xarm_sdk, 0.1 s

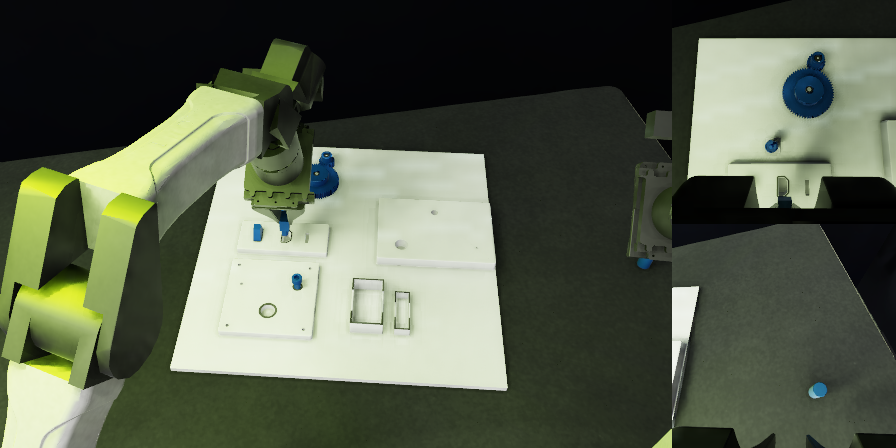R 307 -430 88, 66 -21 -72, -31 -95 0, 27. L 457 -31 65, 46 -12 -88, -26 -97 0, 9. Camera -131 12 717, 65 -12 -75, -19 -98 0
right.set_servo_cartesian([307.5, -430.5, 88.1, 179.8, -43.6, -17.8])
right.set_gripper_position(308)
left.set_servo_cartesian([456.9, -30.6, 65.1, -179.8, -28.7, -15.3])
left.set_gripper_position(108)

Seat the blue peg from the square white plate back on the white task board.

right.set_servo_cartesian([312.2, -451.4, 81.3, 180.0, -44.5, -18.1])
right.set_gripper_position(306)
left.set_servo_cartesian([462.5, -29.9, 53.3, -180.2, -29.8, -14.3])
left.set_gripper_position(0)
